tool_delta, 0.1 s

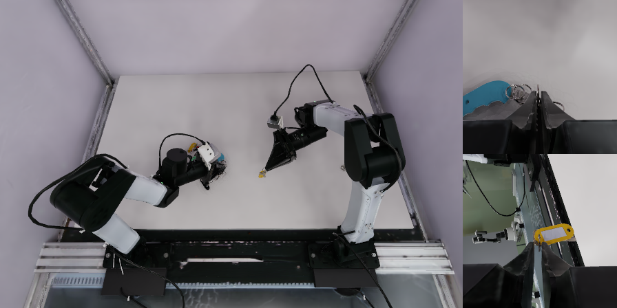R 97 715 363, -91 29 -30, 23 94 24, 3. L -56 785 396, 81 30 49, 51 1 -86, 2. Camera 853, -3 87 49, 100 3 0

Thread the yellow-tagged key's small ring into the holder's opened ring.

R500500500500500500497 L511514508469502507498
